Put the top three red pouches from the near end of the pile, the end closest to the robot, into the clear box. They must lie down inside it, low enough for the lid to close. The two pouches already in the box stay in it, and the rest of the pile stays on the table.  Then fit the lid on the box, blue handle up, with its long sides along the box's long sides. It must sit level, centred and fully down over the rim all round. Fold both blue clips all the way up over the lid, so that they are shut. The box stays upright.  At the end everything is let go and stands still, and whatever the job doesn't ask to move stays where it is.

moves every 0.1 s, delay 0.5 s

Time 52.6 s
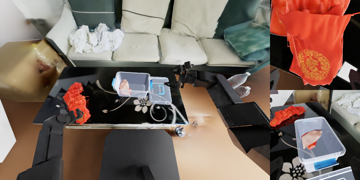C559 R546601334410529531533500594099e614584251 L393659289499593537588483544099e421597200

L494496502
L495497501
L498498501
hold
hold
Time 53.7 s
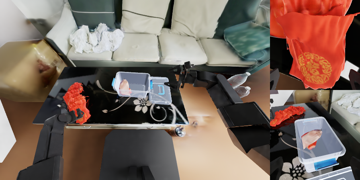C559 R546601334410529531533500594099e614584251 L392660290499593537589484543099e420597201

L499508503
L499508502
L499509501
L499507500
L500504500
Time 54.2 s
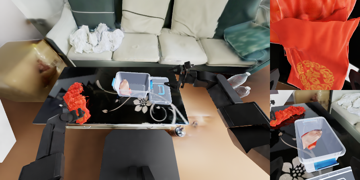C559 R546601334410529531533500594099e614584251 L392664292499593538589484543099e419597204

hold
hold
hold
L499501499500500500495
L499501499500500500495
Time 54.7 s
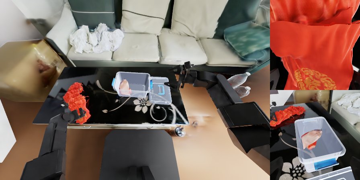C559 R546601334410529531533500594099e614584251 L392667293499593538589484543099e419598206

L499500499500500500494
L500500500500500500494
L500500500500500500494
L500500500500500500495
L500500500500500500507
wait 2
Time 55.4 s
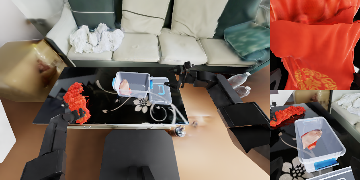C559 R546601334410529531533500594099e614584251 L392667293499593537589484543093e419598206

hold
hold
L501492498
L501484497
L506467498
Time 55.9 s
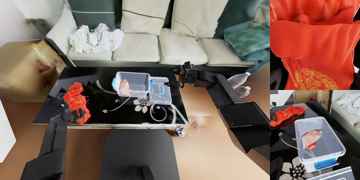C559 R546601334410529531533500594099e614584251 L392667293499593537589484543092e419598205

L509453498
L521461504502503501500
L532473513503505500500
L540483516502506499500
L531491510501504498500
L529488515502503499500
L532486518502504499500
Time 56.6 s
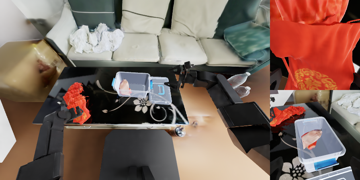C559 R546601334410529531533500594099e614584251 L393656293498594535589486543092e419597204

L544484523503506498500
L532487517502504499500
L530487516502504498500
L532486516501504499500
L541484521502505498500
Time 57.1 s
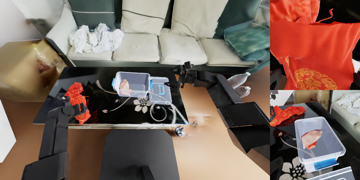C559 R546601334410529531533500594099e614584251 L406649298500594534592486537092e423599205

L533486517503504498500e506504511
L530487515503504499500e503502511
L532487514501505499500
L536483520502505499500
L528484518503503499500
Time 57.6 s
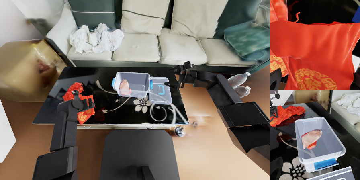C559 R546601334410529531533500594099e614584251 L419645306503594533594486530092e426602211

L533487515502504498500e506503515
L534487514501504499500e504502517
L538482519502506499500
L527484516503504499500
L530486514502504498500
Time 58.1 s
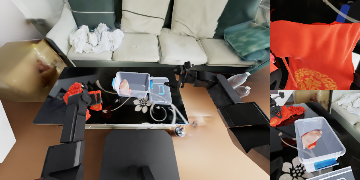C559 R546601334410529531533500594099e614584251 L430641312505594533596487525092e428604217

L535488514500505498500
L541484520501505498500e510501527
L531487515502503498500e504500521
L528490512501505499500
L531491512499505499500
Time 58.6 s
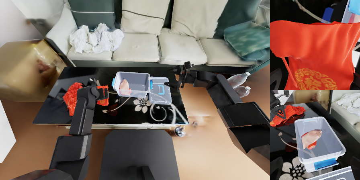C559 R546601334410529531533500594099e614584251 L443636318506595532598487518092e431605227

L538487519500505498500
L532490514501503497500
L531495511500504498500e508498519
L533498511498504499500e507497522
L538494518499506499500
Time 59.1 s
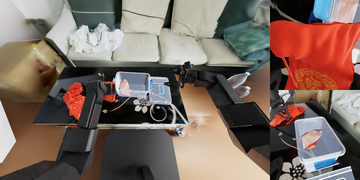C559 R546601334410529531533500594099e614584251 L456631325508595531599488511092e434605236

L527494513500504498500
L532498510499504498500
L535501511498504499500
L543497517499506499500e517493529
L532496513500504498500e508493524
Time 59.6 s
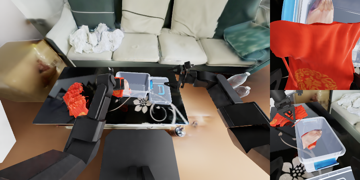C559 R546601334410529531533500594099e614584251 L470627333512594531599486504092e439604247

L528499511499504499500
L533503511498505499500
L541502515498506498500
L535499511499504498500e512491522
L527500508499503498500e506490520
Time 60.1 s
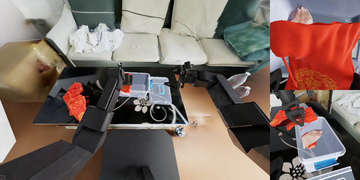C559 R546601334410529531533500594099e614584251 L484625340514594530599486498092e445602258

L522502507499504500500
L518502507498503499500
L519501505498503499500
L522499503499502498500e504492514
L520499502499502497500e500491514
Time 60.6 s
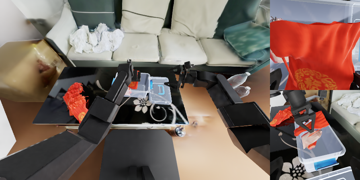C559 R546601334410529531533500594099e614584251 L497625346516594529599486491092e449598267

L513498503500503500500
L506501503
L507502502
L510500502499502499500e499492511
L510499502e496491512
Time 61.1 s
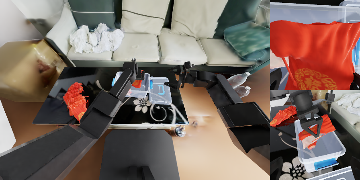C559 R546601334410529531533500594099e614584251 L503626349517595527598485489092e451595273

L504497503
hold
L500502498
L502502497
L502501498
